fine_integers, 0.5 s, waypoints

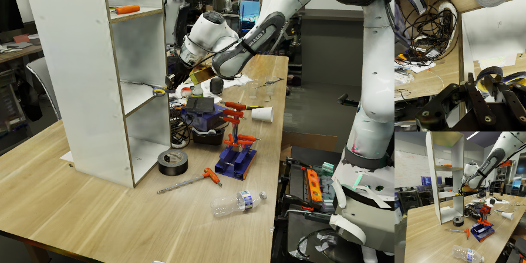R 708 -53 326, 54 -18 -82, 32 95 1, 20. Camera 258 896 726, 29 -82 -50, -94 -34 0
70830,-5290,32622,4174,25062,-1216,1984

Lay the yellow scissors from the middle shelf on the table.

71290,-5408,32356,4144,25027,-1277,5
